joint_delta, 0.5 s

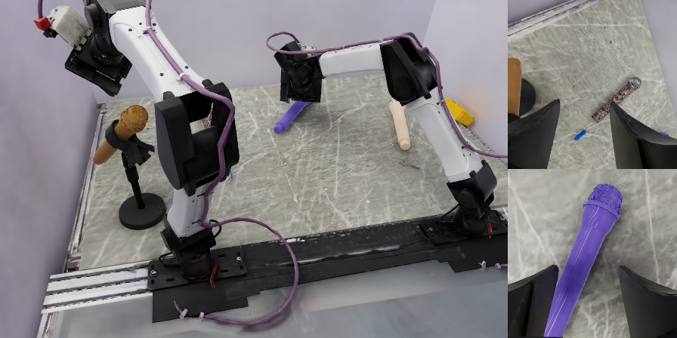R joints 34 137 112 -25 40 36, 532 -59 64, 77 -26 -58, -31 -95 2, 67. L joints 24 68 85 -59 -7 -44, 278 425 310, 63 41 -66, 77 -44 46, 55. Camera -489 273 687, 75 -13 -65, -18 -98 -1

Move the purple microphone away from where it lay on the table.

R513558606429555556501 L524484517487503483501
